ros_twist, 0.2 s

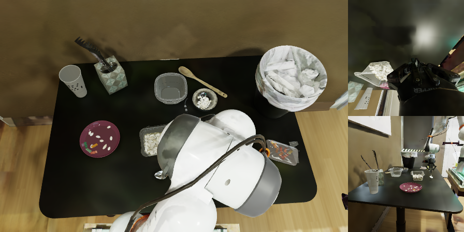R 310 -123 47, -2 41 -91, -100 -6 -1, 10. Camera 33 -48 1137, 45 0 -89, 1 -100 0

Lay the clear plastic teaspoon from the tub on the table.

twist: {linear: {x: -0.002, y: 0.001, z: -0.027}, angular: {x: 0.00, y: 0.00, z: 0.00}}
gripper: {position: 0.000}
